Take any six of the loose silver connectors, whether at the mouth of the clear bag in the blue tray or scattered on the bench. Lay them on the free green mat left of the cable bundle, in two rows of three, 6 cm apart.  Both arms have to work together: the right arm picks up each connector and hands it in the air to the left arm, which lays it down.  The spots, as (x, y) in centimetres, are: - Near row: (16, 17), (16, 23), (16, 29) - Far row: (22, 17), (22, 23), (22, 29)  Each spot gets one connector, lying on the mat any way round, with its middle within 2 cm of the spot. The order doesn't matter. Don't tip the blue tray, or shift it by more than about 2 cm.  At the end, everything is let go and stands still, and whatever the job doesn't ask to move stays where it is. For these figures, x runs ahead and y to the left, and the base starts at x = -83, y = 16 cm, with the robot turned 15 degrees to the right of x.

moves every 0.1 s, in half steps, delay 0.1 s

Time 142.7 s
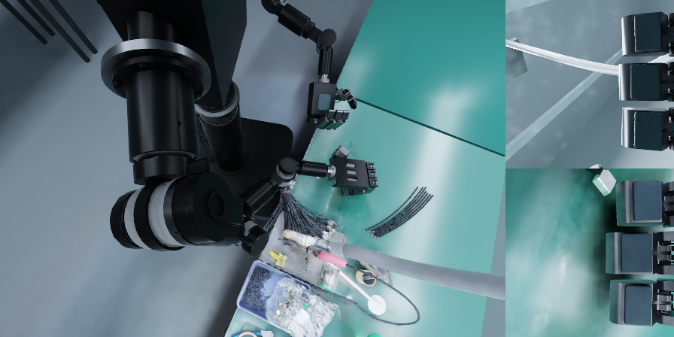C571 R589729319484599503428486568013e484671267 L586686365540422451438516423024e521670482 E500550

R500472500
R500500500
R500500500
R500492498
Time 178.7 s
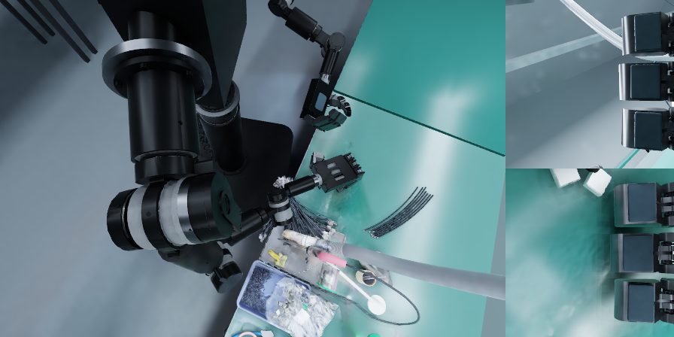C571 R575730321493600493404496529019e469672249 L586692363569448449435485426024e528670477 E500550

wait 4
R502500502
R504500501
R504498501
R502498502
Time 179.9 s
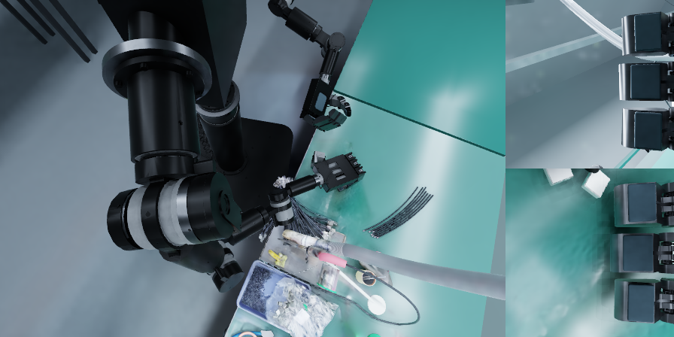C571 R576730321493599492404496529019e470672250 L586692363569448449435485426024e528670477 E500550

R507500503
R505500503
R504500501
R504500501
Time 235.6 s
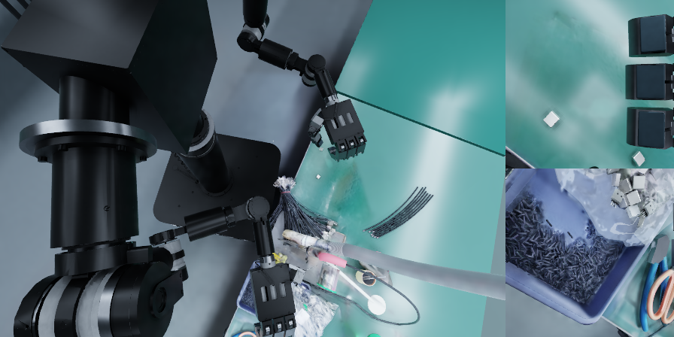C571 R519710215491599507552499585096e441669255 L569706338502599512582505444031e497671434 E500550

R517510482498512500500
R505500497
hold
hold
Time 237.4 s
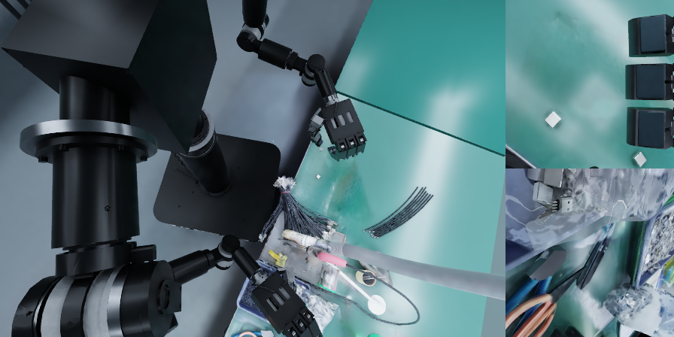C571 R527716198494588452497548588110e431670225 L569706339502599512583505444031e497671434 E500550

hold
hold
hold
R500502500
R500504500
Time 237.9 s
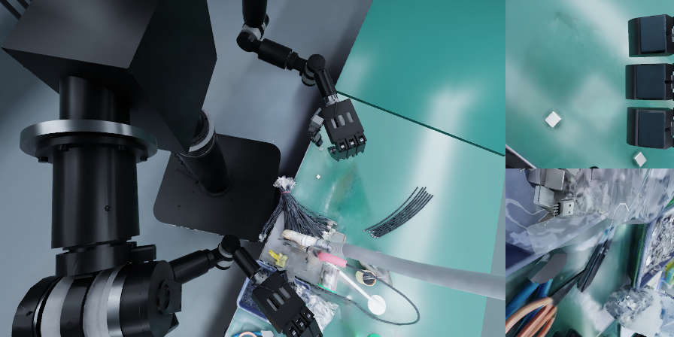C571 R527716198495588452497548588110e431671225 L569706339502599512583505444031e497671434 E500550

R500504500
R502506502
R502504500
hold
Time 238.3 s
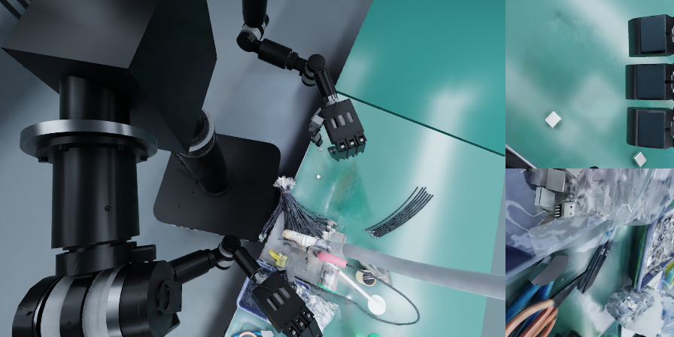C571 R527717198495588452498548588110e432671225 L569706339502599512583505444031e497671434 E500550

hold
hold
hold
hold
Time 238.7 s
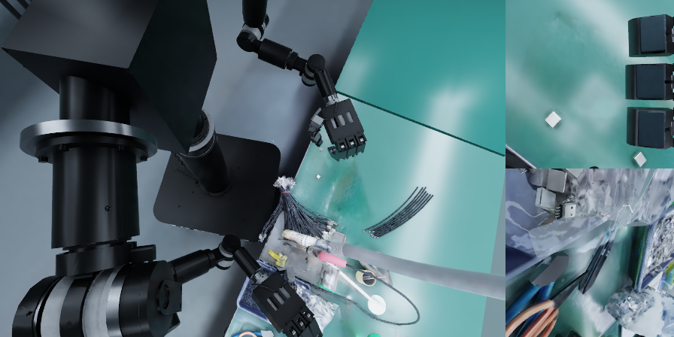C571 R527717198495588452498548588110e432671226 L569706339502599512583505444031e497671434 E500550

R498504502
R498506502
hold
hold
hold
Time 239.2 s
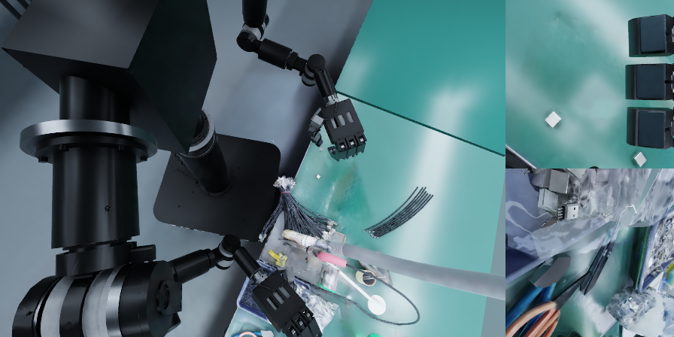C571 R527717198495588452498548588110e432671225 L569706339502599512583505444031e497671434 E500550

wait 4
R500500500
R502498500498496500500
R502498502498494500500
R504498509500476502500
R505500515500458502500
R501500514498450500500
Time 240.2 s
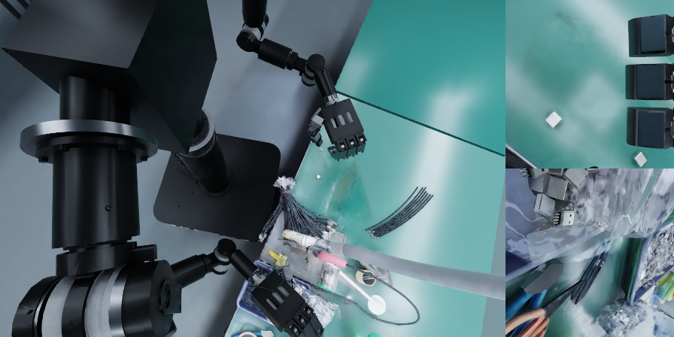C571 R528717200501588452486548587110e429669219 L569706339502599512583505444031e497671434 E500550

R499500516498448500500
R500500518498446500500
R497500517498446500500
R495498515496446501500
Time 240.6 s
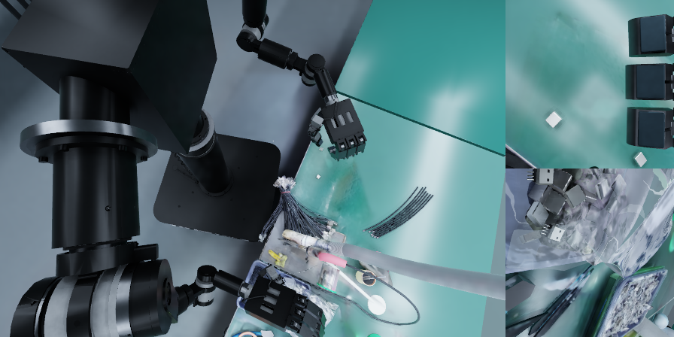C571 R529717205521588457453548574110e423661199 L569706339502599512583505444031e497671434 E500550

R496498517496446501500
R496498511496460501500
R497496507496474501500
R499484504500486500500
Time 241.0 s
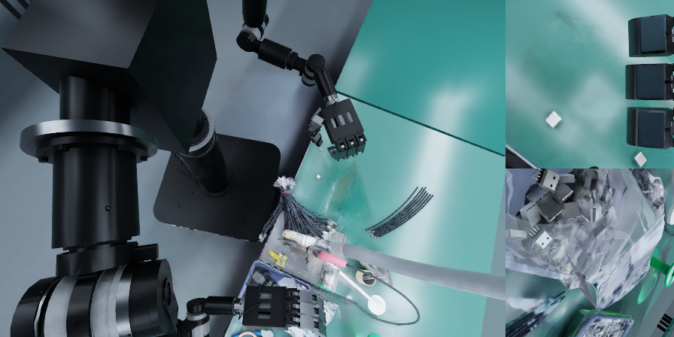C571 R528717208534587465431548553110e425653184 L569706339502599512583505444031e497671434 E500550

R500474498
R490476500502510500500
R477480505506520501500
R473492510513534503486
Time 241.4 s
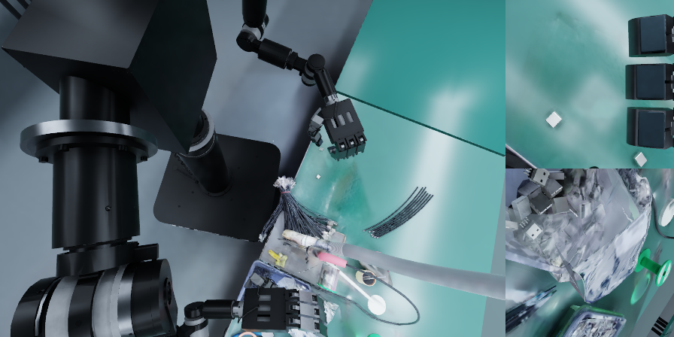C571 R526713209533588466431548555110e424651182 L569706339502599512583505444031e497671434 E500550

R473502508517546505486
R481504508521550504493
R491504506521552504490
R497504505519552504492
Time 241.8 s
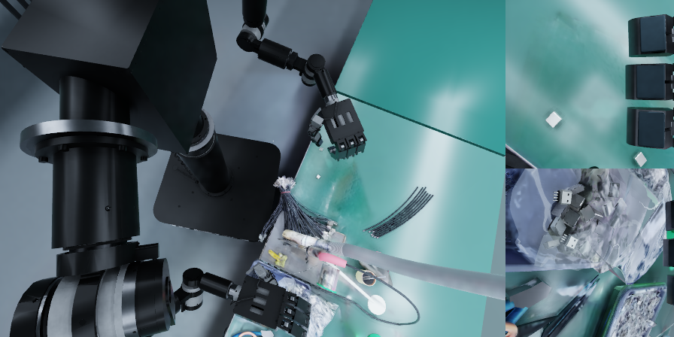C571 R522713210519593468453538580085e417657196 L569706339502599512583505444031e497671434 E500550

R497504505519552504490
R497504507521550504492
R497502505521550502491
R497502505519552502492
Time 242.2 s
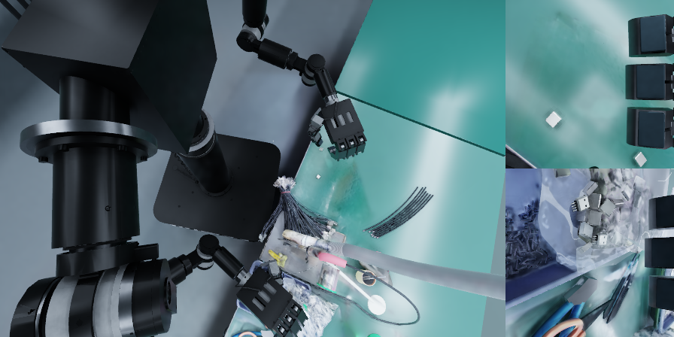C571 R520713210504597476487524596064e419665217 L569706339502599512583505444031e497671434 E500550

R497502507519552504490
R497502507521552504493
R497502505519550502490
R505504503519550502492
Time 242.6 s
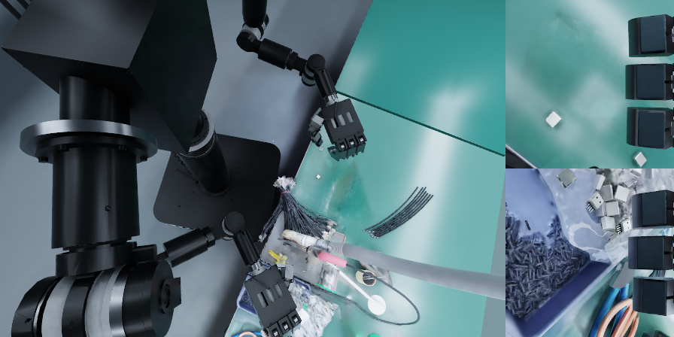C571 R520714210495599490525511596043e430670238 L569706339502599512583505444031e497671434 E500550

R515502501519552502490e597498580
R522500499515540503496
R524500499511528502495
R516500499504514499500
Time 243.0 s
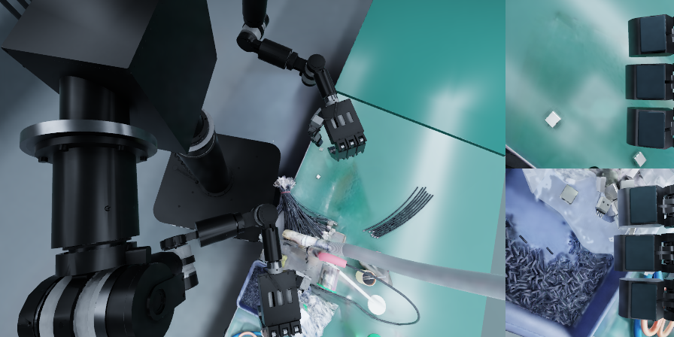C571 R523715210491599505557500582027e448670252 L569706339502599512583505444031e497671434 E500550

R504500501
hold
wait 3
R495506497491496504500
R489512494481492508500
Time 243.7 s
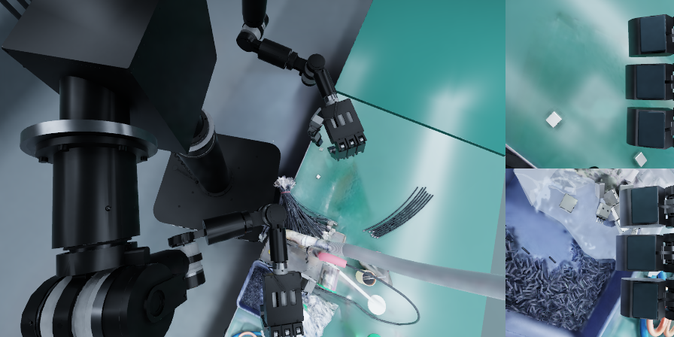C571 R524715210491599504557502582027e451669253 L569706339502599512583505444031e497671434 E500550

R480520494468484515500
R474528491459478519500
R480530492468484515500
R489528494481492508500
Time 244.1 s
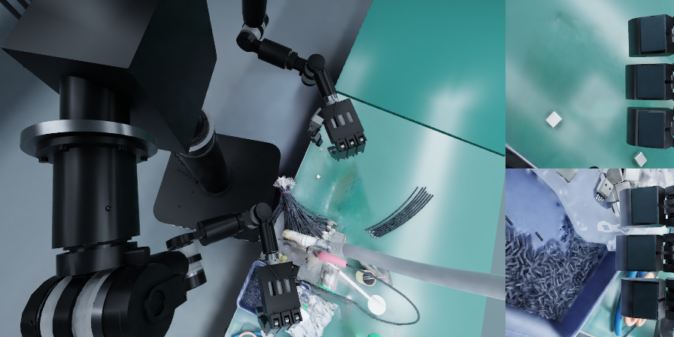C571 R519720209481596480546527585027e451670252 L569706339502599512583505444031e497671434 E500550

R496522499493496504500
R498518500
R500508500
hold
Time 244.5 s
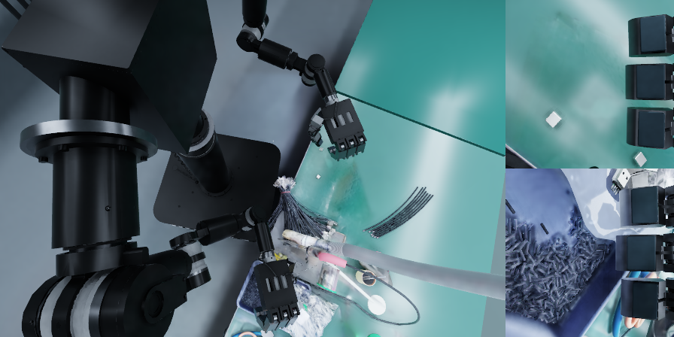C571 R518724208480594474543533584027e453670253 L569706339502599512583505444031e497671434 E500550

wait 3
R500502500
hold
R500504498
R502506498
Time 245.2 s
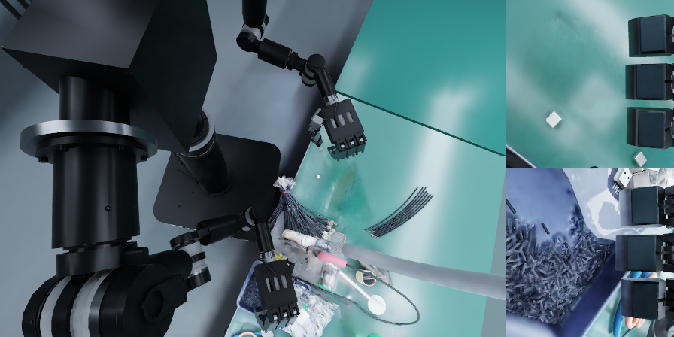C571 R518725208480594474543533584027e453670253 L569706339502599512583505444031e497671434 E500550

R502506498
R500504498
hold
hold
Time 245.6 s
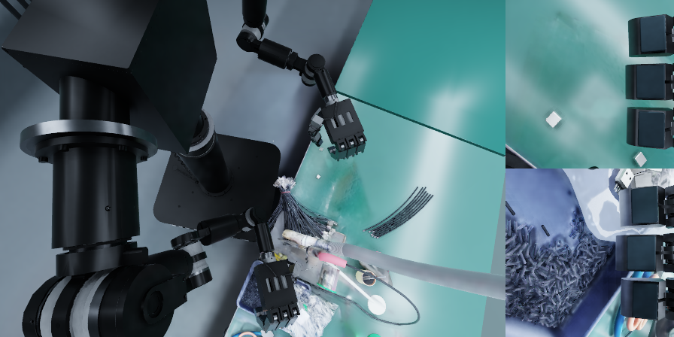C571 R518725208480594474543533584027e454669253 L569706339502599512583505444031e497671434 E500550

hold
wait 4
R500502500
R500502502
R500502502500496500500
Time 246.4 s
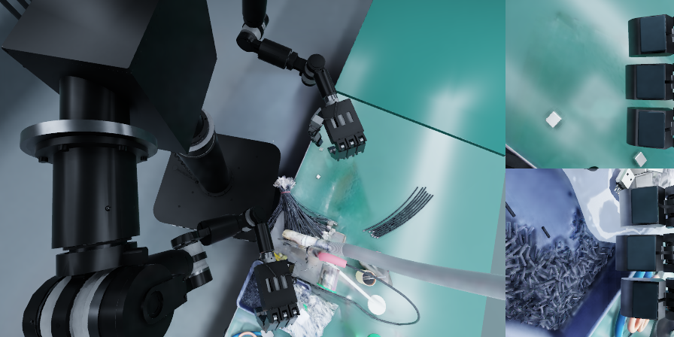C571 R519726208481594474543532584027e452670252 L569706339502599512583505444031e497671434 E500550

R502502502500476498500
R503502503498458498500
R498502502498450500500
R500502502498446500500
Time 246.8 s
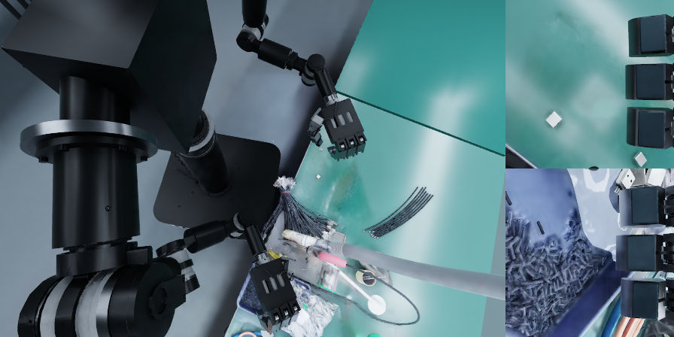C571 R520726208487594470524533591027e442671245 L569706339502599512583505444031e497671434 E500550

R501502504498446500500
R501502504498446502500
R498502502498444502500
R498502500498444502500
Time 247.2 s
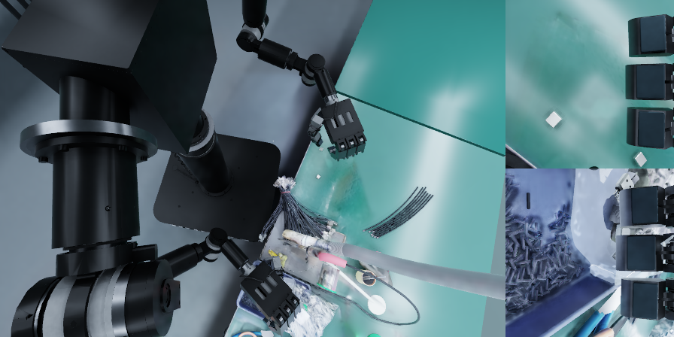C571 R520726210501594467486533593027e424668224 L569706339502599512583505444031e497671434 E500550

R498502500498446502500
R498502500498446500500
R496502501498448500500
R498500500496450501500
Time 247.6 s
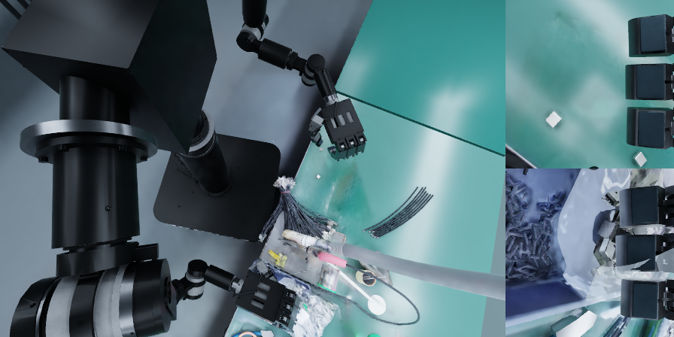C571 R521726211515595471449533580027e418661201 L569706339502599512583505444031e497671434 E500550

R499496496496468501500
R499490494498486500500
R500480498
R500472500500502500500
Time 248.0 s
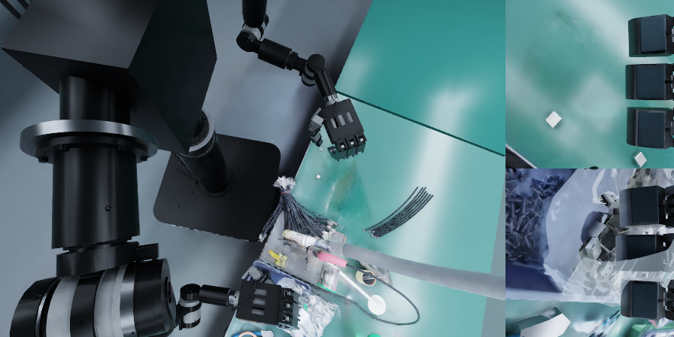C571 R520724211520594473434533567027e419655190 L569706339502599512583505444031e497671434 E500550

R500478500506520501500
R500490500513536501500
R499498504519546502500
R499500504521552502500
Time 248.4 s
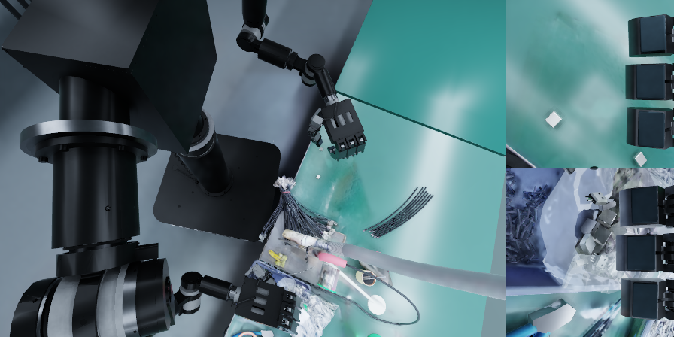C571 R520720211514596475447529580027e417657195 L569706339502599512583505444031e497671434 E500550

R499500506521552502500
R499500506518552500500
R499500506518552500500
R501498506521552502500
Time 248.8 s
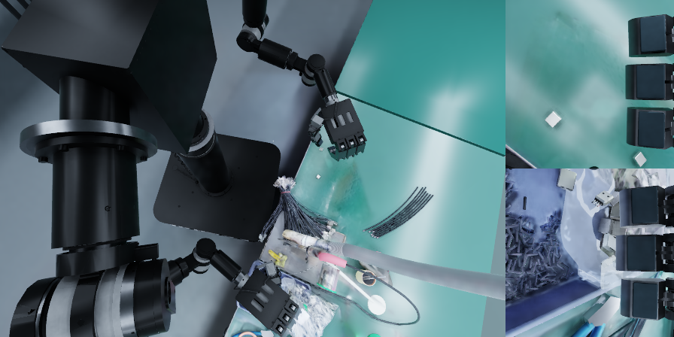C571 R520720212505599485482516597027e417664216 L569706339502599512583505444031e497671434 E500550

R501500506521552502500
R501500506518552500500
R501498506518552500500
R502498508518552500500
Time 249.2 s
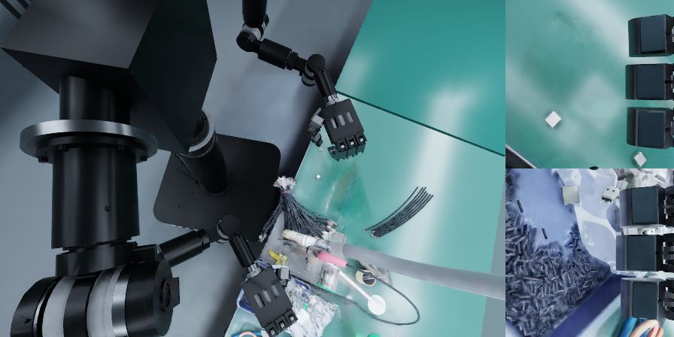C571 R520719212500600498522502598027e427669237 L569706339502599512583505444031e497671434 E500550

R502500508518552500500
R501498506519552502500
R503498505515542501500
R503498505510530500500
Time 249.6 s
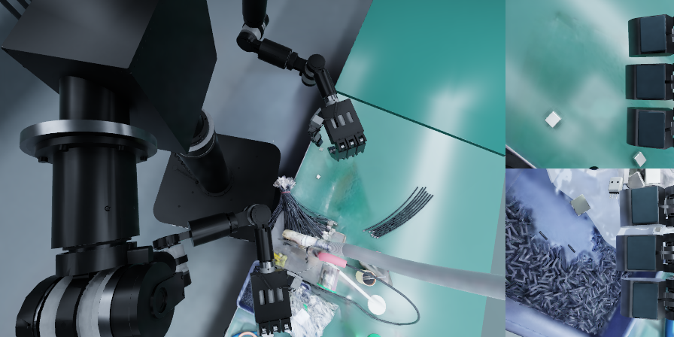C571 R520719213501599512559490580027e443669253 L569705339502599512583505444031e497671434 E500550

R502498502506514501500
hold
hold
hold
